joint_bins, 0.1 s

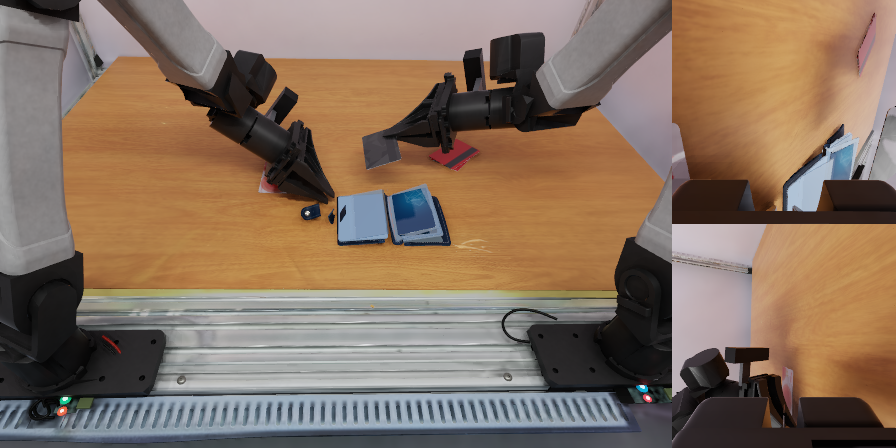R joints 12 107 42 35 -49 57, 339 -78 78, 40 85 -33, 1 -37 -93, 0. L joints -25 117 59 -8 49 -34, 267 26 17, -6 -80 -60, 0 -60 80, 14. Camera -196 31 425, 70 -3 -71, -3 -100 2

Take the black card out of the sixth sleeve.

133 135 138 125 133 129 0 128 123 134 111 117 131 95
